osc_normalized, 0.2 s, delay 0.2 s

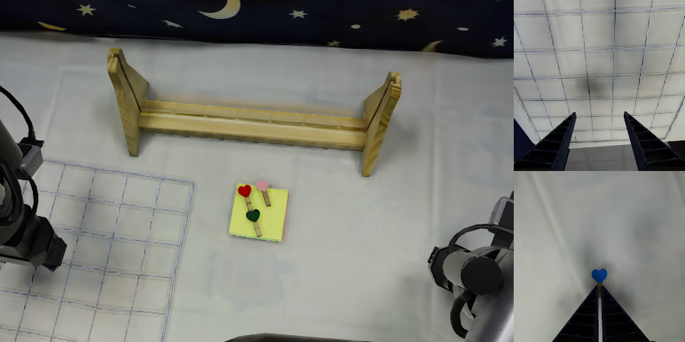R 294 -260 37, 31 -13 -94, -37 -93 1, 6. L 263 320 89, -8 1 -100, -11 -99 0, 65. Camera 137 14 876, 33 2 -94, 7 -100 0

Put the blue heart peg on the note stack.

[0.002, 0.012, 0.000, 0.002, -0.002, 0.009, 0.96, 0.000, 0.000, 0.000, 0.000, 0.000, 0.000, -0.27]
